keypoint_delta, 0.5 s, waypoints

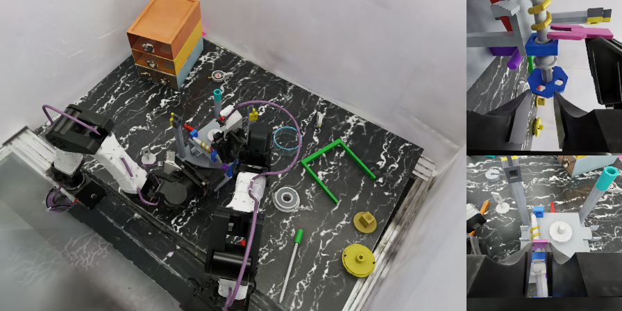R -39 924 618, -65 28 70, 73 -1 68, 19. L -33 994 553, 64 12 76, 14 -99 4, 32. Camera 1105, 1 85 53, 100 -1 0

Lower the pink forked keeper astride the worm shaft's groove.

R500501501514499512486500486 L503499501496494504496503504
